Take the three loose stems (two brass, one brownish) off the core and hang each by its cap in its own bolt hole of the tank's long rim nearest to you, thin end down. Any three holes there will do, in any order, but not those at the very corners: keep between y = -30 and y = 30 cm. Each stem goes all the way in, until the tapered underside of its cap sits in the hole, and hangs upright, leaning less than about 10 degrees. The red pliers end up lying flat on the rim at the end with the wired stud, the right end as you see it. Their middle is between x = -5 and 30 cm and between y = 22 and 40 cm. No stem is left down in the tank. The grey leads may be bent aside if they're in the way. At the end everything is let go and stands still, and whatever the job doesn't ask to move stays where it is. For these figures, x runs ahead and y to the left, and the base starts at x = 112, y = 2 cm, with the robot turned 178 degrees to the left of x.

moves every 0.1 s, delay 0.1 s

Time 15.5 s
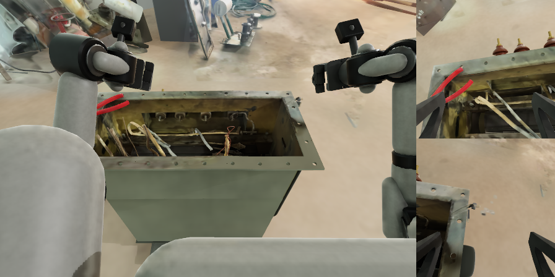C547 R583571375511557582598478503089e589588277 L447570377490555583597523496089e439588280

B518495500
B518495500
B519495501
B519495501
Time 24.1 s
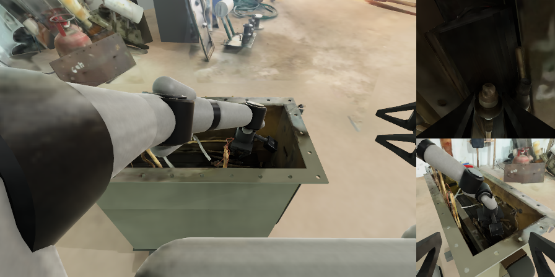C546 R588573329415517550551501586089e603589221 L528648368492600503469500405027e484551308

hold
L500489500
L500479500
L501463501
L496451506502499501490
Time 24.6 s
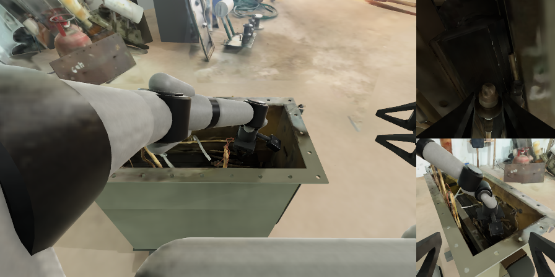C546 R588573329415517550551501586089e603589221 L530645367494600502468500405027e483550308

L494446507503497498490
L494446506502496495490
L493450506502493491490
L493453507503491488490
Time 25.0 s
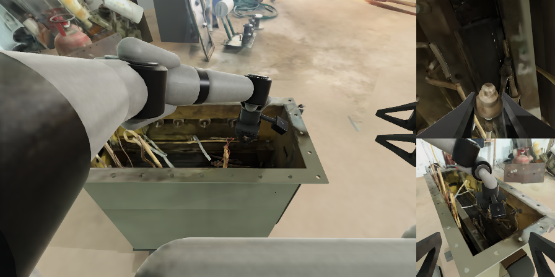C546 R588573329415517550551501586089e603589221 L531625367501600502470502405027e474538308

L494458505504490486490
L494460505504490485490
L494461503504490484490
L494462501504490484490
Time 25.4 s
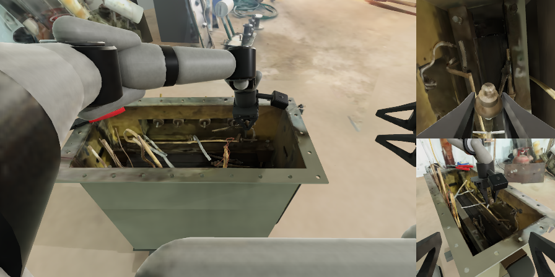C546 R588573329415517550551501586089e603589221 L531610367519598506482509402027e462533307

L494469496503490484490
L494476491502490484490
L494482486501490485490
L494483484501490485490
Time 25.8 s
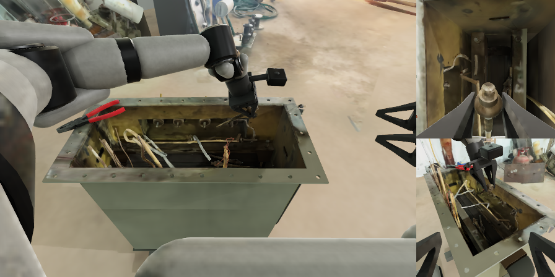C546 R588573329415517550551501586089e603589221 L531595365544588516500518402027e446533302

L495484483502490484490e467521482
L494485483502490484490e468523481
L494488481501490484490
L495488480501491484490
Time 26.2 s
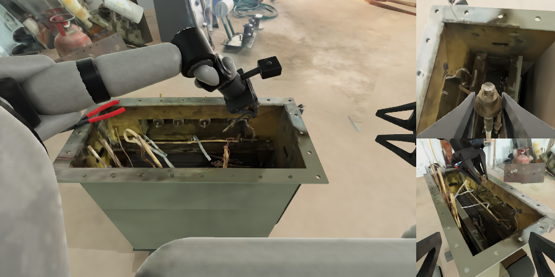C546 R588573329415517550551501586089e603589221 L531587359561575525517519403027e434541295

L498486480502491483490
L498488479502491484490
L497493476501491484490
L497495475502491484490
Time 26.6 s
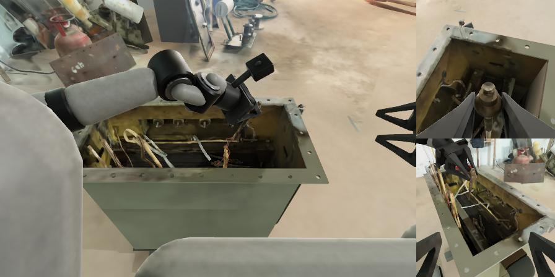C546 R588573329415517550551501586089e603589221 L531582351574557536534515407027e425547287

L497497473502491484490
L498498471501492483490e485502475
L495499471501493485490e485495475
L489498473501492487490
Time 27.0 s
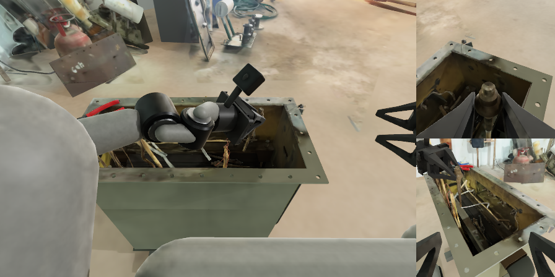C546 R588573329415517550551501586089e603589221 L531580340581536547547507412027e418551277

L481496476502494490490
L478501476500496493490
L479501486500497497490
L483495492
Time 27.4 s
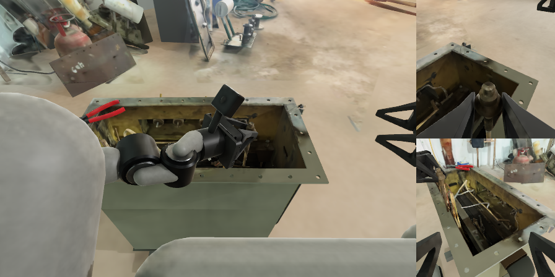C546 R588573329415517550551501586089e603589221 L524581331581524553555500416027e413545267

L485494493502500499490
L486496492
L489496493501500500490
L494496496
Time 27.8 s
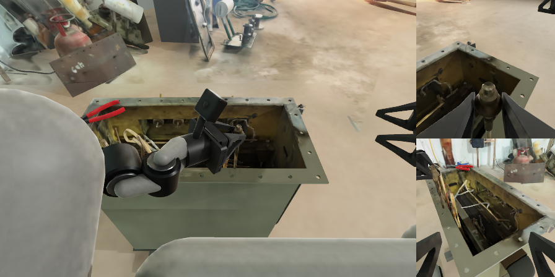C546 R588573329415517550551501586089e603589221 L517580329580522555557500418027e412536262

L499499498e504488502
L502502498e505491505
L501502502
L502499502
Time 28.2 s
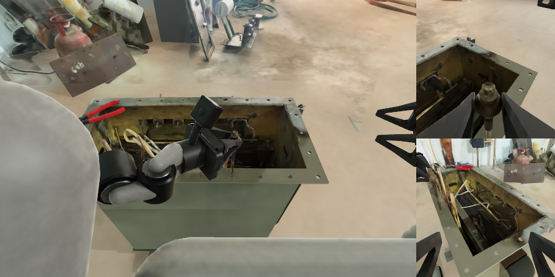C546 R588573329415517550551501586089e603589221 L516582327580523555557499418027e412533261

L501504501
L500504500
Le504493504
Le504492504
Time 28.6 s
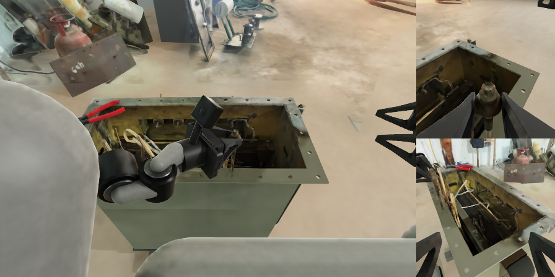C546 R588573329415517550551501586089e603589221 L516583327581522555556500417027e413534262

L500496503
L501493504
L501496502
hold
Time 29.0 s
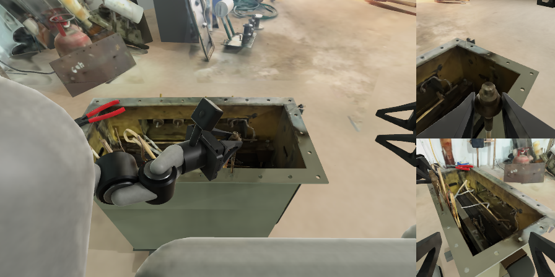C546 R588573329415517550551501586089e603589221 L516583327581522555556501417027e413532263

hold
hold
hold
hold
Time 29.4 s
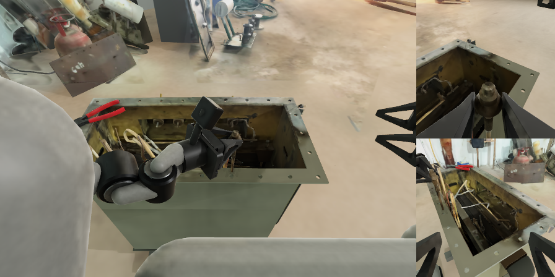C546 R588573329415517550551501586089e603589221 L517583328581522555556501417027e413532263

hold
L500502499
L500503497
L500504497
L500505499
L500505500e504497505
L499506500e504496506
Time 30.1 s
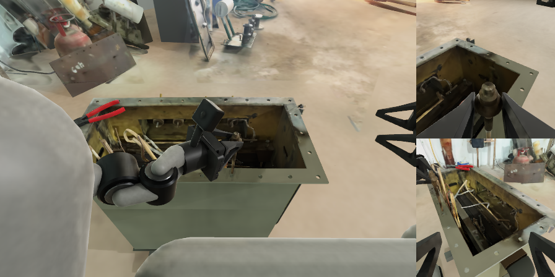C546 R588573329415517550551501586089e603589221 L517585327581522555556500417027e414532264

L500500502
L500497503
hold
L499498501
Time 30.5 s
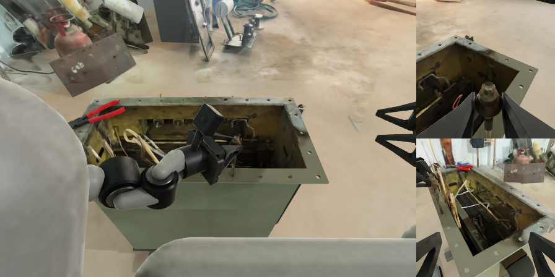C546 R588573329415517550551501586089e603589221 L517586326581522554556500417027e414532265

L499498501
L499499501
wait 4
L500500501
hold
L500502501
L500504501
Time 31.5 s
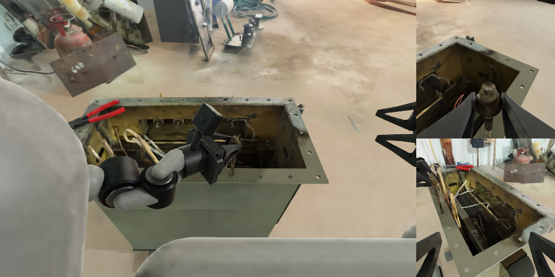C546 R588573329415517550551501586089e603589221 L516586327581522555556501417027e414532265

L500503501
hold
hold
hold
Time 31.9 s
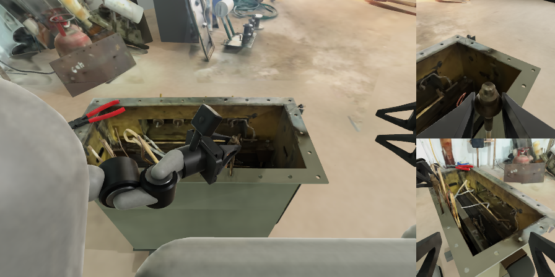C546 R588573329415517550551501586089e603589221 L516587327581522555556501417027e415532265

hold
L502500500
L502501500
L501503500
L500506500
L500504500
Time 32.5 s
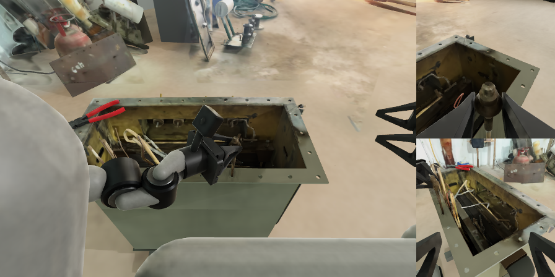C546 R588573329415517550551501586089e603589221 L517587327581522554556500417027e415533266

hold
hold
hold
L500504499
L501509499501500501490
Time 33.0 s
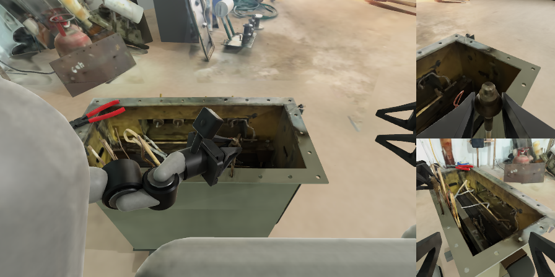C546 R588573329415517550551501586089e603589221 L517588327581522555556501417027e415534266

L501519498
L500526498
L499530499
L500527499
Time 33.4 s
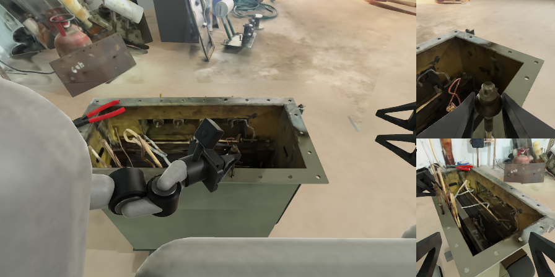C546 R588573329415517550551501586089e603589221 L517596327581522555556503417027e415539269

L501521498
L501516499
L500514500
L500512500e499514497
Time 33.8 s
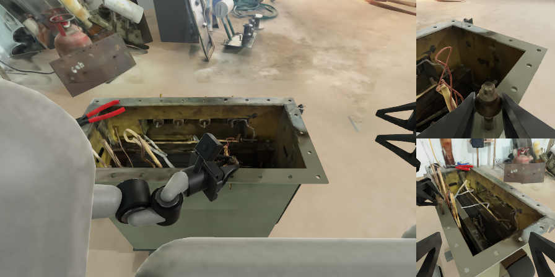C546 R588573329415517550551501586089e603589221 L517604327581522555556502417027e416545271

L500509500e498513495
L499508499
L498509498
L499509500
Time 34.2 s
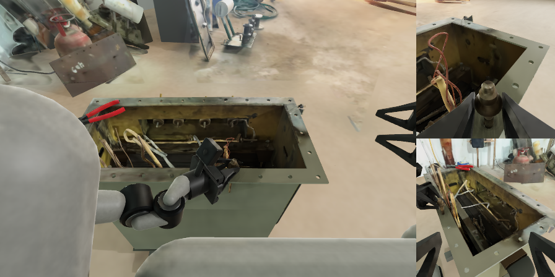C546 R588573329415517550551501586089e603589221 L518606327581521555556502417027e416549270

L499511499
L498509500
L499504500500500501516e498506495
L499502500500500501516e498505495
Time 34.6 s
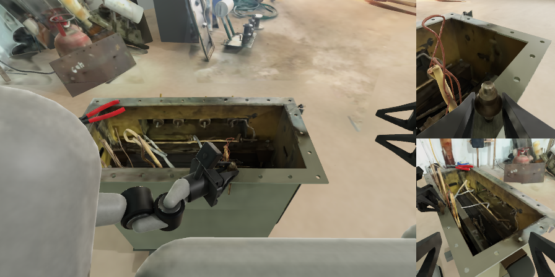C546 R588573329415517550551501586089e603589221 L517609327581521555556502417027e417551270

L499501499499500500514
L499502498
L499502498
hold
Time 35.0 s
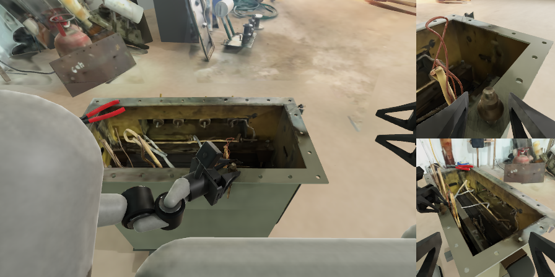C546 R588573329415517550551501586089e603589221 L517609328580521556557503418040e416552269

hold
hold
hold
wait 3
L500500499500500500460
